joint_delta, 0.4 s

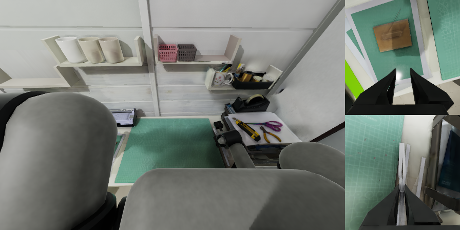R joints 24 23 -5 -136 -12 79 -7, 430 -254 43, 46 -19 -87, 15 -95 29, 12. L joints -32 91 -69 -96 63 19 -13, 308 472 66, 24 -7 -97, -28 -96 0, 34. Torso joints 691. Base. Camera 64 59 646, 70 -1 -72, 0 -100 1

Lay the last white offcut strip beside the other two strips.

R515468517497496501520498 L500500500500500500500501
